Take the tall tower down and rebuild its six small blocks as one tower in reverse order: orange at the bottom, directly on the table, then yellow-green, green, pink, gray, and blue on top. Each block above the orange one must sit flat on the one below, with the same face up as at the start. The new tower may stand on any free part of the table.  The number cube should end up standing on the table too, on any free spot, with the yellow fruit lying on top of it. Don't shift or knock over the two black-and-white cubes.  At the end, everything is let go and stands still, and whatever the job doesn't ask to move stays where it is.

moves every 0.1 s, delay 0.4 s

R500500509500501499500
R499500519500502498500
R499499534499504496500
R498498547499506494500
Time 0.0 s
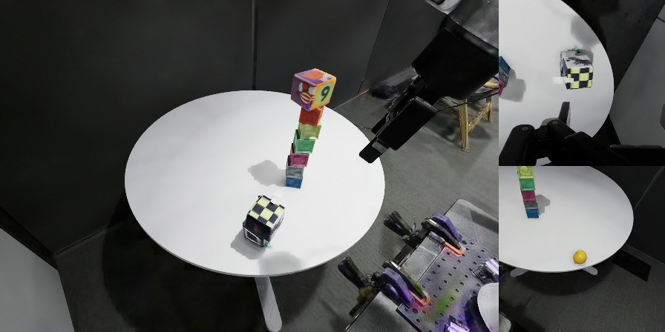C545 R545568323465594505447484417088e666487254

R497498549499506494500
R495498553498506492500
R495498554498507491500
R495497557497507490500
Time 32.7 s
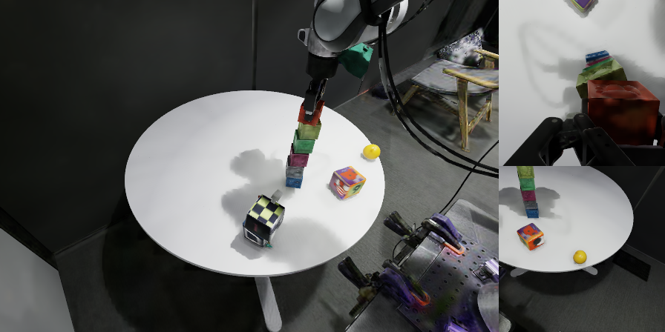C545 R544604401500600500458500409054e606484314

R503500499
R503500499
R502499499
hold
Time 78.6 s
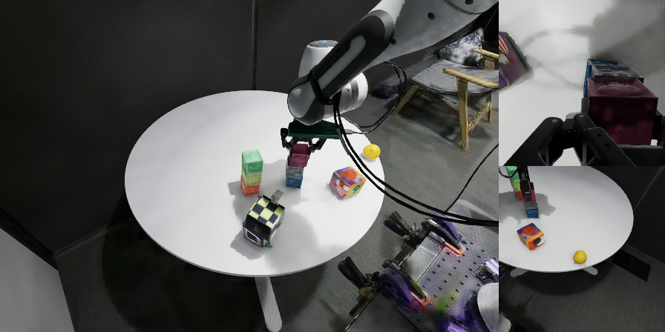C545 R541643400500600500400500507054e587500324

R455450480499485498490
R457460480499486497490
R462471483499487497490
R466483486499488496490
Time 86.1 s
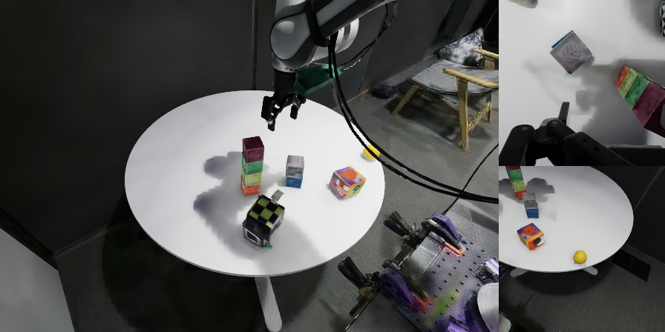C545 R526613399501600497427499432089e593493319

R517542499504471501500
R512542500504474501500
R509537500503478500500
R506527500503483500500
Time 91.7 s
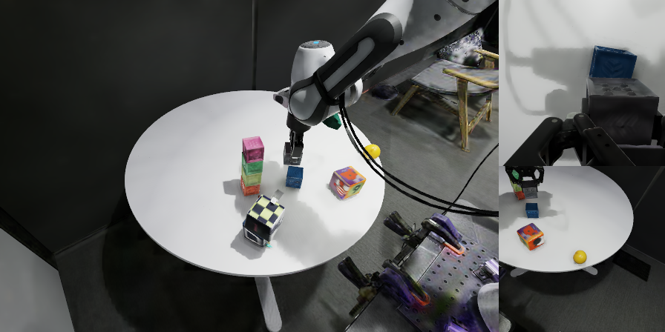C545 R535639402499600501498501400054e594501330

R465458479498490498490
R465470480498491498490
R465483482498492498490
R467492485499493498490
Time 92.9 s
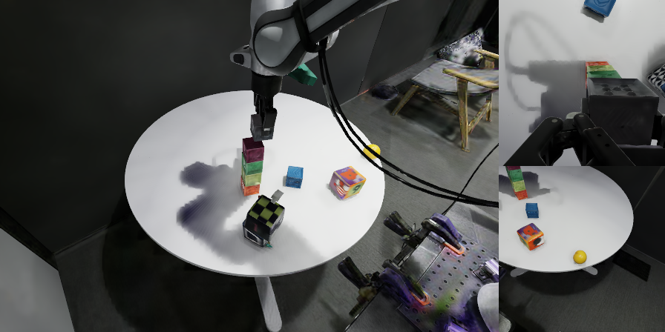C545 R508612393498600501523501403054e592495321

R491500492
R491500492
R494499493
R496498493
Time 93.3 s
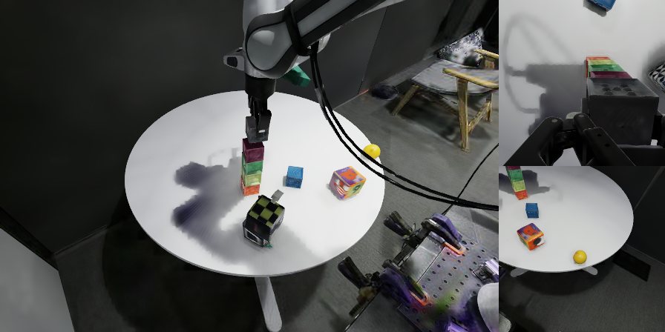C545 R505613393498600501525501403054e590497322

R498497494
R500497494
R500497494
R501497493
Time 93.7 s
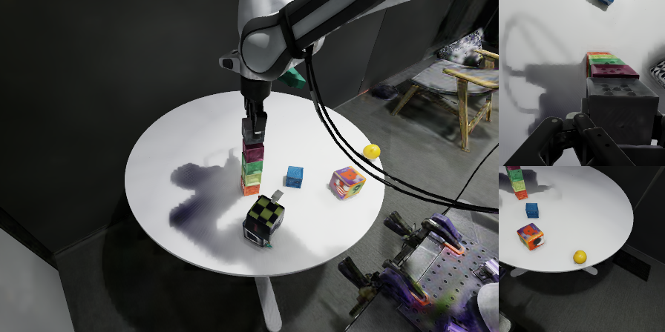C545 R503614392498600501525501403054e589498323

R500497494
R500497496
R501498498
R502498500
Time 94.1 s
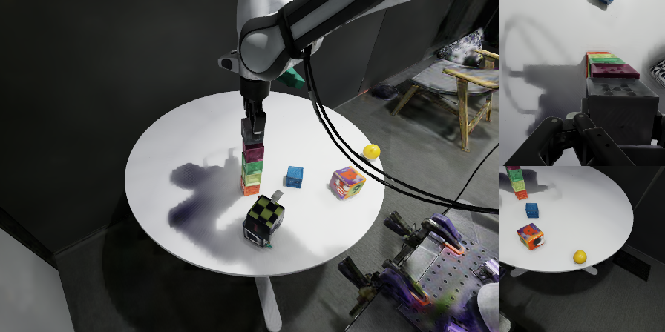C545 R503614392499600500525500403054e588499323

R503499501
R503499501
R502499501
hold
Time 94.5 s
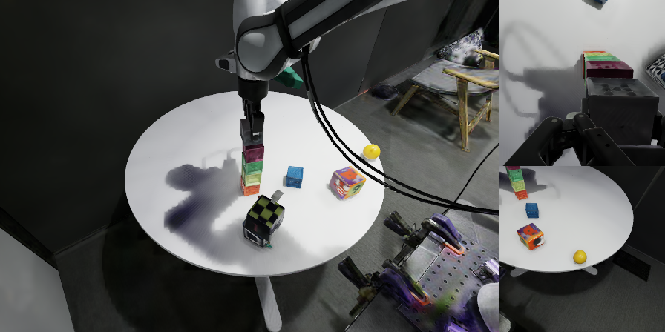C545 R502613390500600500524500403054e588499322

hold
hold
hold
hold
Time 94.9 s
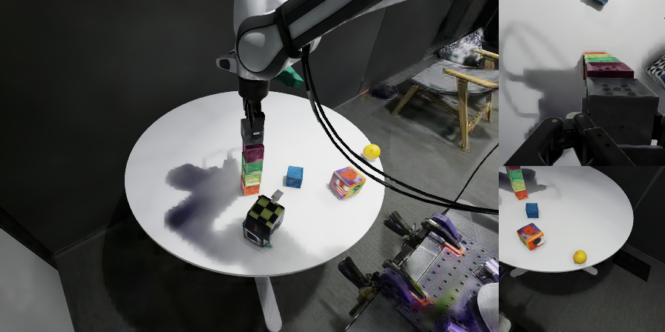C545 R503613391500600500523500403054e588499322

hold
R502504499
R503510499
R503512499
R502515499
R500513499
R498511500
R497509501
R497509502
R497508502
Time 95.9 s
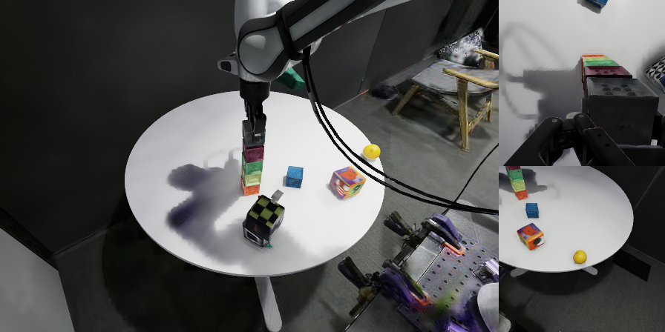C545 R504615390501600499523499403054e588499322

R498508502
R498506502500499501535
R499503501500499501535
R499501501500499501535
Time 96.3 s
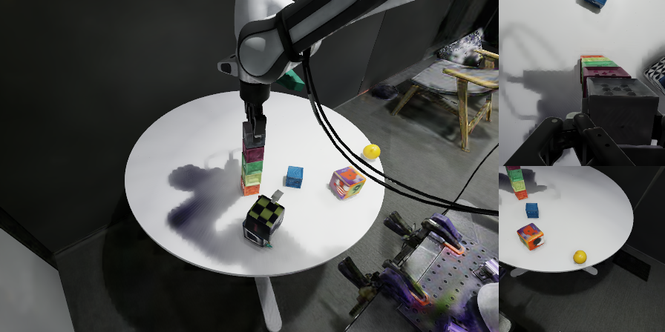C545 R504616390501600499524499403054e588499322

R500501501500499500527
R500500500500499500518
R501499500500499500508
hold
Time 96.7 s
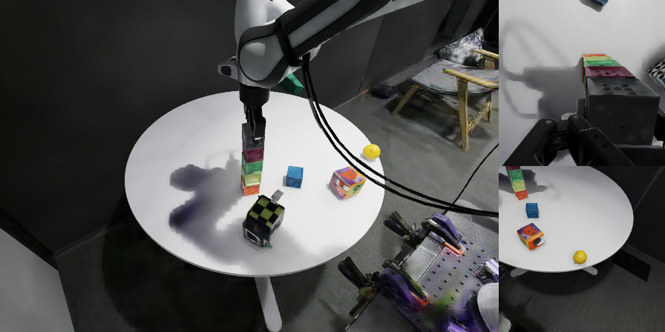C545 R503617390500600500524500403071e587499323

hold
hold
hold
hold
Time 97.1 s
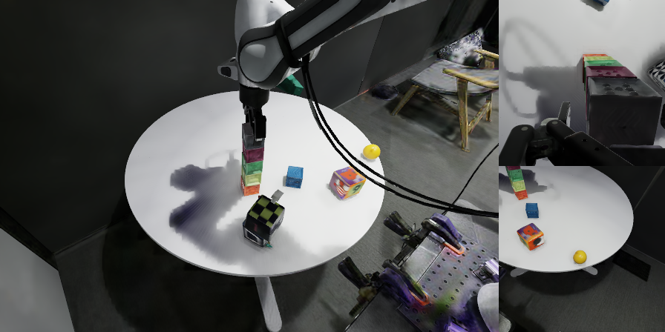C545 R503617391500600500524500403089e587499323

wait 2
R500490500
R500481499
R504465500500501500500
R509451500499502500500
R525458502498504499500
R538470503498506499500
R546485503497507499500
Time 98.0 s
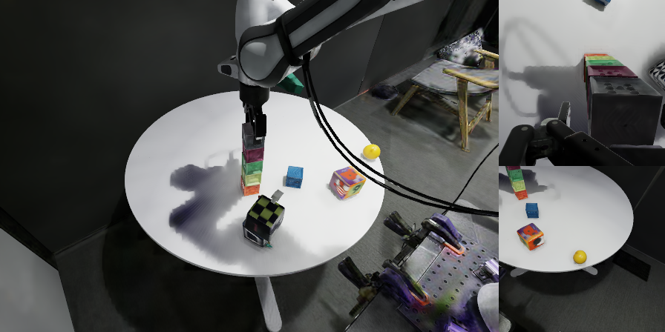C545 R503615391499600501525501403089e588498322

R550504501497508499500
R548515499497509500500
R545522498497510501500
R530516495498507501500
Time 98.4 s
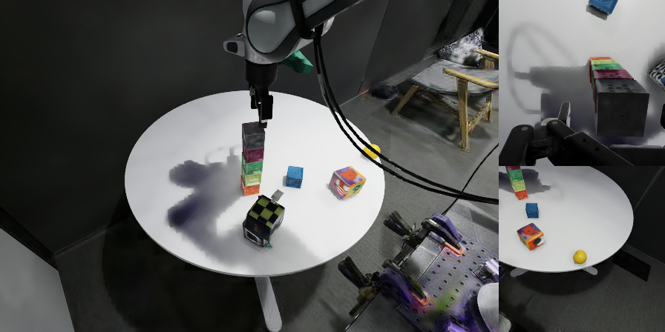C545 R510604395500600503521503402089e593494320

R526520496498508501500
R524523496499509502500
R526529498499511502500
R520522497499509502500
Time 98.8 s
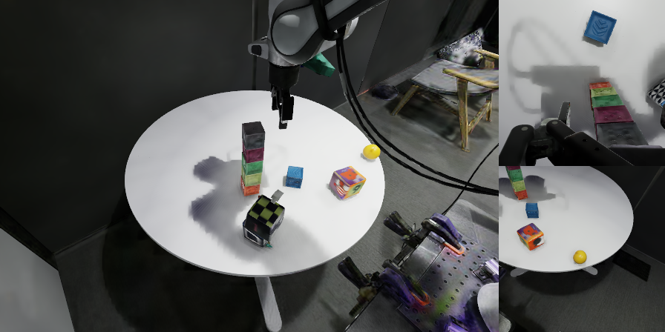C545 R522609398501600501514501401089e597491320

R518527498499510501500
R515532499499511502500
R515540500499513502500
R511533500499511501500
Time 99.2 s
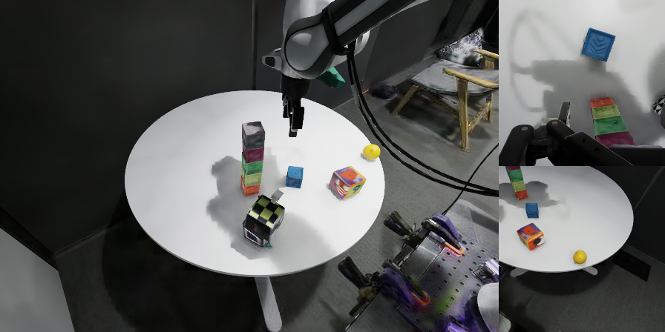C545 R530616399501600501508501400089e598491321

R509537501499511501500
R507539501499511501500
R507545502499512501500
R505536501499510501500
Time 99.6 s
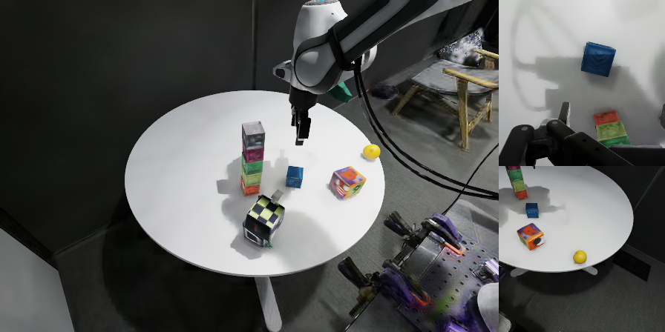C545 R537626399501600501500501400089e598493323

R503538501499510501500
R501536501499509501500
R500535501499509501500
R500533502499509501500
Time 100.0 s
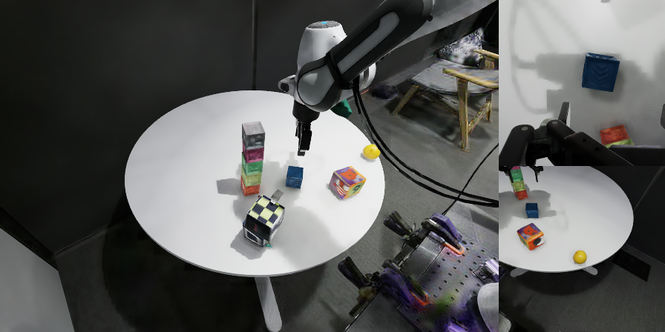C545 R540635399501600501494501400089e596496326

R498526503499508501500
R497522503499507501500
R495518504499506501500
R495516505499506501500
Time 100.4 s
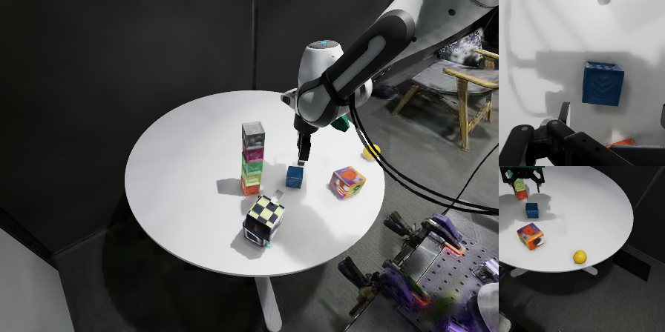C545 R542645399501600501489501401089e594500330

R494516505500506501500
R495516505500506501500
R495516504500505501500
R495515504499505501500
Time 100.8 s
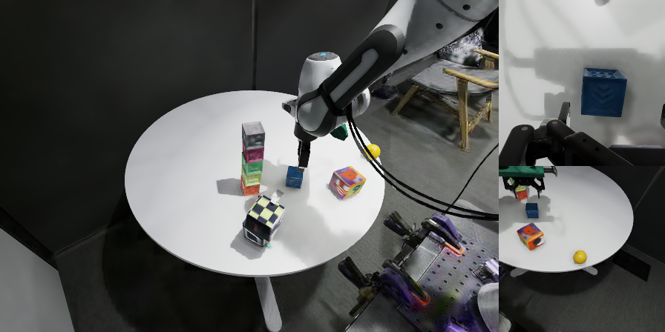C545 R543651399501600500486500401089e592504332

R495513504499505501500
R495510505499505501500
R494507505500505501500
R494506505500504501500
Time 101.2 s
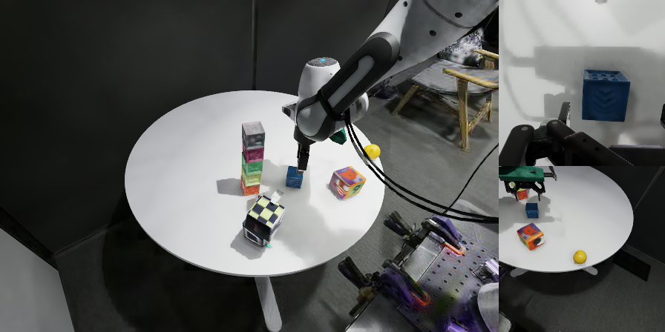C545 R543654399501600500484501401089e591505333

R495505504499504500500
R495505503499504500500
R496505503499503500500
R497504501
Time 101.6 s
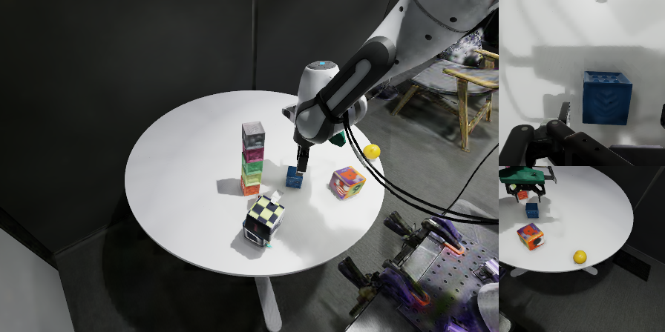C545 R543655399500600500484500401089e591506334

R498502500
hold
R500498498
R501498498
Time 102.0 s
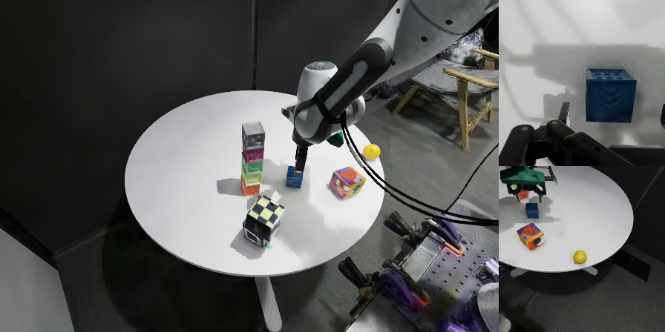C545 R542656400500600500481500402089e590508334

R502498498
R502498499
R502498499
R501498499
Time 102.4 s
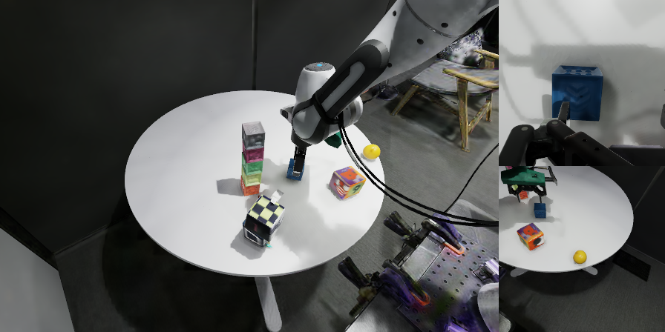C545 R541657400500600500480500402089e590509335

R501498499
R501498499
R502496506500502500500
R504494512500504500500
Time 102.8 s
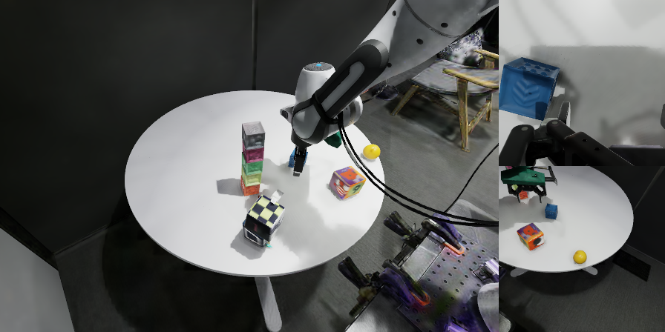C545 R541657400500600500480500402089e590509335

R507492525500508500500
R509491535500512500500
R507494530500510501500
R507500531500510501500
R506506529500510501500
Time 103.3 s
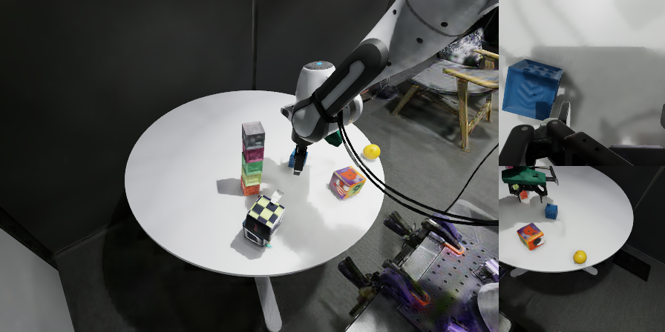C545 R542656402501600500477500403089e590509335

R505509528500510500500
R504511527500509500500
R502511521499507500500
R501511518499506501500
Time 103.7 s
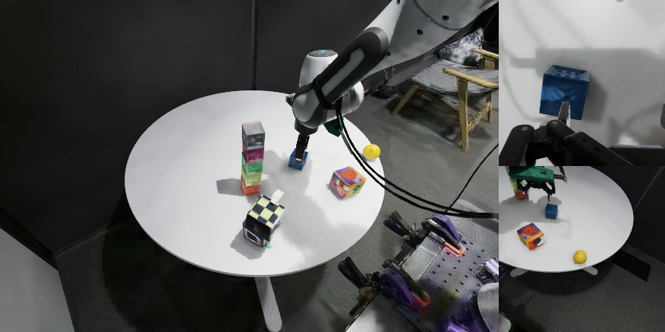C545 R545653410500600500469500405089e591509336

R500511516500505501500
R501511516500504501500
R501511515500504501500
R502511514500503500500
